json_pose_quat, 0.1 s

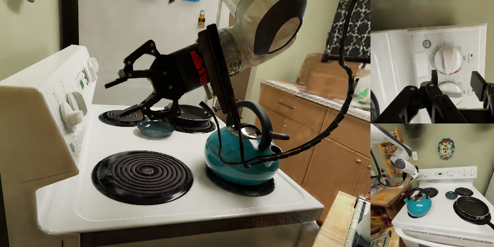R 455 562 257, 42 79 -44, 33 32 89, 48. Camera 111 807 370, 58 -74 -33, -75 -65 13
{"arm": {"position": [0.455, 0.562, 0.257], "rotation": [0.092, 0.264, 0.807, 0.520], "gripper": 0.048}}

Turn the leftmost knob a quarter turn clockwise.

{"arm": {"position": [0.455, 0.562, 0.255], "rotation": [0.093, 0.264, 0.808, 0.518]}}
